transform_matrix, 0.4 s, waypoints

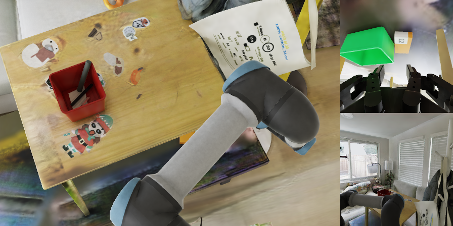R 521 -284 142, 22 73 -65, -97 24 -7, 40. Camera -111 68 1744, 40 -10 -91, -25 -97 0
matrix: -0.107 -0.969 0.223 0.521 -0.643 0.238 0.728 -0.284 -0.758 -0.066 -0.649 0.142; gripper: 0.040

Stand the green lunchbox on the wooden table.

matrix: -0.031 -0.981 0.191 0.550 -0.647 0.166 0.744 -0.253 -0.762 -0.101 -0.640 0.121
